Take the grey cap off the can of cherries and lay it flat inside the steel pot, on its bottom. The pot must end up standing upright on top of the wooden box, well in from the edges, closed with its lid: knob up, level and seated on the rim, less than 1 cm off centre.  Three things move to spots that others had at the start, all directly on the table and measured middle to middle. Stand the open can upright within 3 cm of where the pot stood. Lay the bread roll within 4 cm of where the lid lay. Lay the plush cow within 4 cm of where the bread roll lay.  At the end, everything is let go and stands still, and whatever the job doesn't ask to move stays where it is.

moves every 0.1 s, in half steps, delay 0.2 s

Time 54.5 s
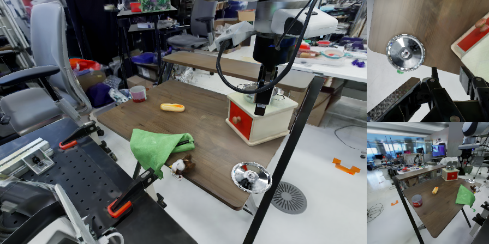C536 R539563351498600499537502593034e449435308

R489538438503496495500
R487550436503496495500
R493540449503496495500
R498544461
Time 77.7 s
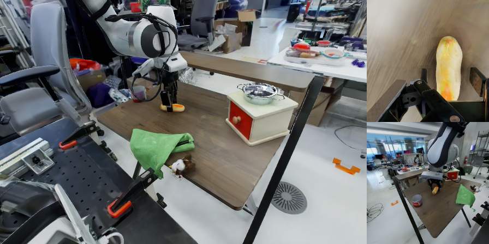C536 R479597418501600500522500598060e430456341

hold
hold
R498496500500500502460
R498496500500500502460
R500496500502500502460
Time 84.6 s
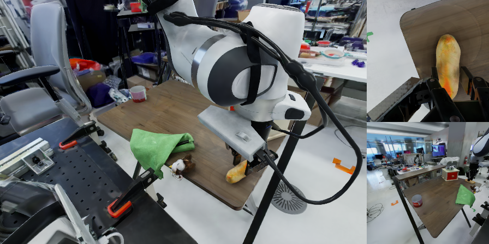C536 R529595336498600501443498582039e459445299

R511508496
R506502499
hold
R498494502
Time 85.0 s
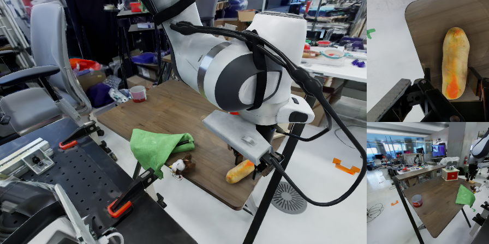C536 R532597335499600500442500582052e461448300

R494494499
R494496499
R494496499
R489496495
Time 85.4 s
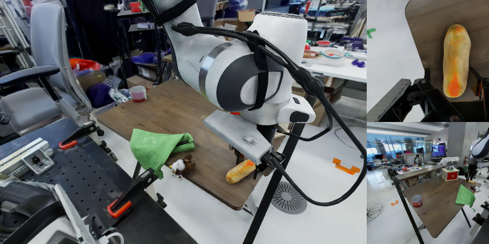C536 R532597336500600500443500582052e461448300

R483496492
R481496492
R482496490
R485494493
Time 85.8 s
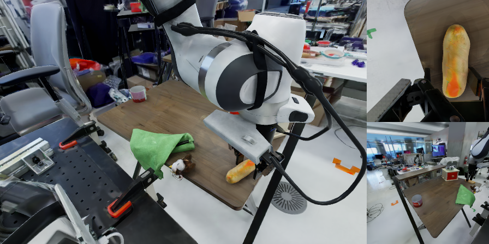C536 R532598336500600499443500582052e461448300

R487492493
R489492495
R489492495
R491490496
R493492496
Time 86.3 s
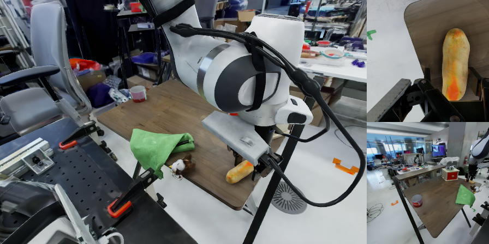C536 R531598335499600499443500582052e461448300

R497492497
R498496500
hold
hold
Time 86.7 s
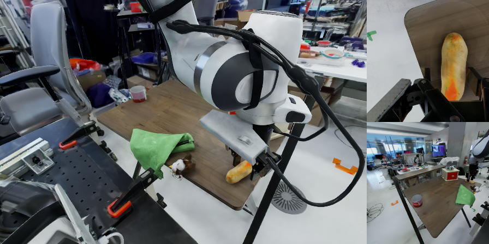C536 R530597335499600499443500582052e460446300

R502504500
R502504500
R502504500
R502504500
R502504500
R502504500
R502504500
R502482502
R502460502
R476430505
R447406509
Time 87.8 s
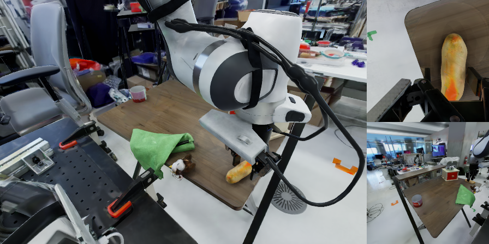C536 R530596335500600499443501582052e459445300

R414410510
R393420513
R382436513
R410456507
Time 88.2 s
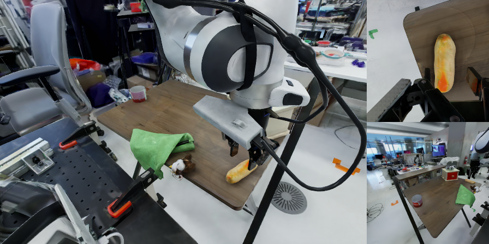C536 R528589336501600499443501582052e456439299

R413464506
R413468506
R406468508
R422470510
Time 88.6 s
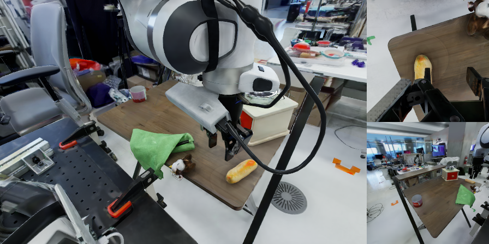C536 R513582338500600499443501582052e448429300

R428472511
R437476509
R441482508
R447484507
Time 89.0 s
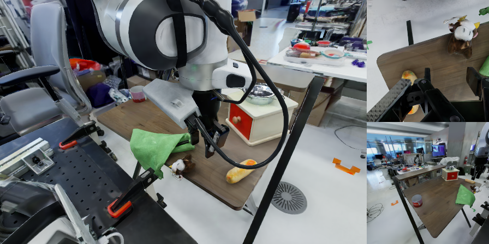C536 R502580339499600499443501582052e443425300

R456486507
R466486507
R474490507
R480496506
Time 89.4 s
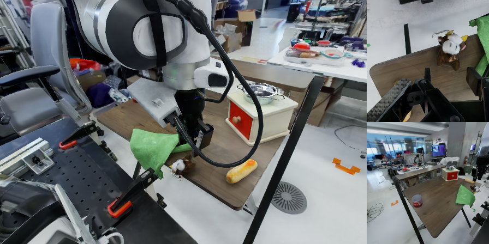C536 R496580339499600499443501582052e440422301

R483500504
R485504505
R487506505
R490504506
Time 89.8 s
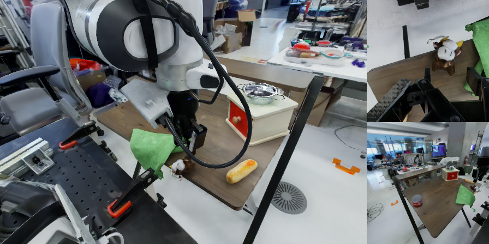C536 R492580340499600499443500582052e439422301

R495502505
R499500504
R501500504
hold
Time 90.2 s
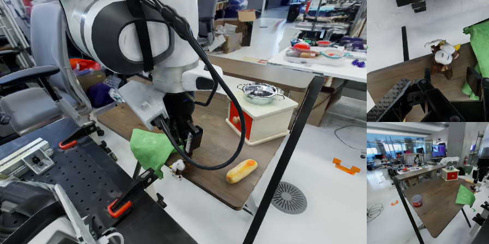C536 R491581340499600499443500582052e439422301

hold
hold
hold
hold
hold
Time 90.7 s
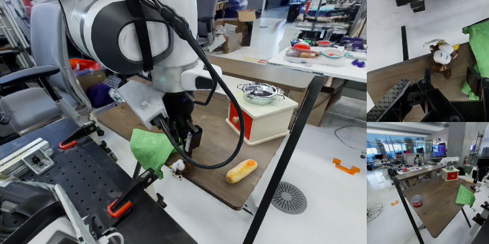C536 R490581340499600499443500582052e439422302

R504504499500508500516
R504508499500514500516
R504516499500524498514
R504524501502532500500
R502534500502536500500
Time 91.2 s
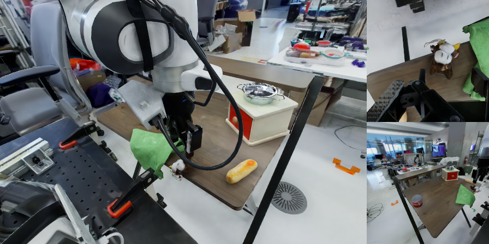C536 R491581340500600499447501585066e439422302

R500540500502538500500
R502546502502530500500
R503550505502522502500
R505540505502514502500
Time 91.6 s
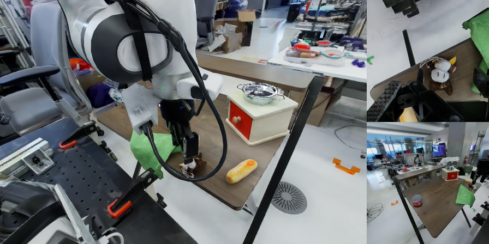C536 R491584339501600499461501592069e440424304

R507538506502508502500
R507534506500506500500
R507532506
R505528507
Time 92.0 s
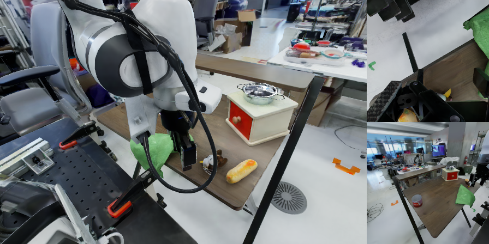C536 R491590339500600500467500594069e443428306

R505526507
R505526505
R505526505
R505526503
